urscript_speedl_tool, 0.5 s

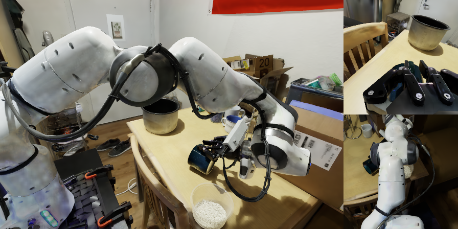R 150 441 557, -69 35 63, 60 -20 77, 30. Camera 573, 2 47 88, 100 -3 0

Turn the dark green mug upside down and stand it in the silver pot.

speedl(in_tool([0.002, 0.002, -0.001, 0.00, 0.00, 0.00]), a=5)
rq_move(172)
